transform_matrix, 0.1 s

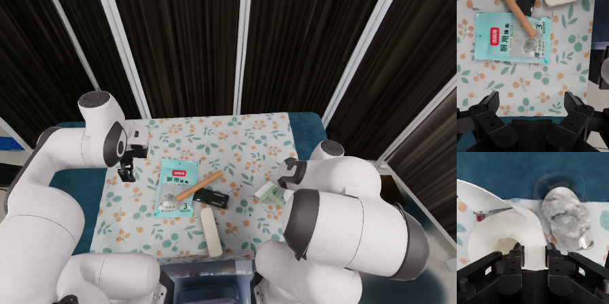R 330 -367 118, 0 0 -100, -99 -13 0, 23. L 335 252 315, 2 -1 -100, -100 -3 -2, 85. Camera -121 -33 1104, 55 -3 -83, -1 -100 3
right matrix: 0.129 -0.992 -0.003 0.330 -0.992 -0.129 0.000 -0.367 -0.001 0.003 -1.000 0.118; gripper: 0.023
left matrix: 0.034 -0.999 0.016 0.335 -0.999 -0.034 -0.014 0.252 0.015 -0.016 -1.000 0.315; gripper: 0.085

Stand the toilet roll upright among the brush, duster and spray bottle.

right matrix: 0.128 -0.992 -0.003 0.331 -0.992 -0.128 0.002 -0.366 -0.002 0.002 -1.000 0.118; gripper: 0.000
